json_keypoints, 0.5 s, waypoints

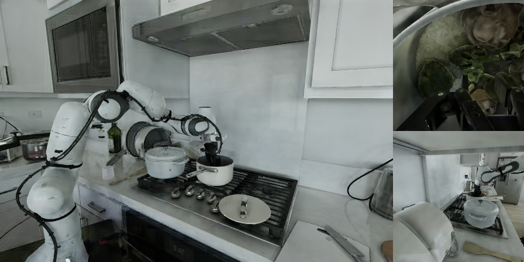R 685 -33 98, 17 -3 -99, 21 98 0, 36. Camera 69 -796 477, 54 83 -17, 84 -55 0
{"arm": {"points": [665.3, -28.9, 216.7, 679.5, -60.6, 98.4, 691.4, -5.4, 98.5]}}

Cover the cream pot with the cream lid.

{"arm": {"points": [679.1, -30.3, 353.5, 693.8, -61.5, 235.2, 705.4, -6.6, 235.5]}}
